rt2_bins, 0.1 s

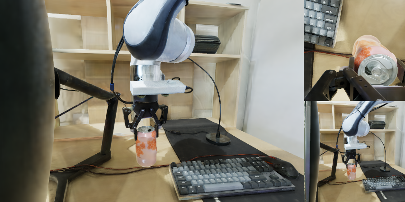R 527 333 158, 0 -1 -100, -15 99 -1, 65. Camera 125 382 340, 97 -16 -16, -16 -99 0

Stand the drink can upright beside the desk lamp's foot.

0 128 128 128 128 128 128 67
